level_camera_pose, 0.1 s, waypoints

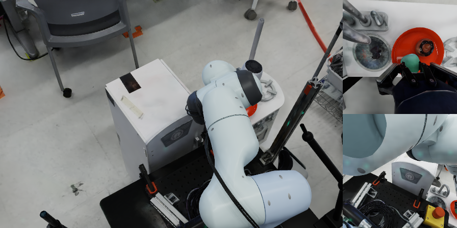R 302 1383 940, -3 99 13, 80 -5 60, 41. Camera 1068, 0 84 55, 100 0 0
R575846485497599513580495560041

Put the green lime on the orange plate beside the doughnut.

R577846486497599514582495557041
